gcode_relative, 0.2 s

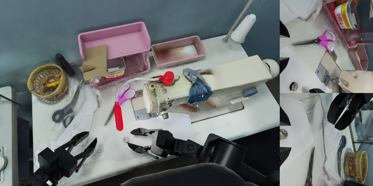R 260 21 47, 43 78 -46, 88 -48 -1, 36. L 299 173 68, 57 -67 -47, -76 -64 0, 34. Camera 151 20 726, 39 -10 -91, -25 -97 0

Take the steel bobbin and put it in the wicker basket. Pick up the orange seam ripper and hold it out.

T1 G91 G1 X0.5 Y-49.3 Z7.6 A-0.2 B-0.3 C-3.3 S38.7
T2 G91 G1 X0.0 Y0.0 Z0.0 A0.0 B0.0 C0.0 S35.0
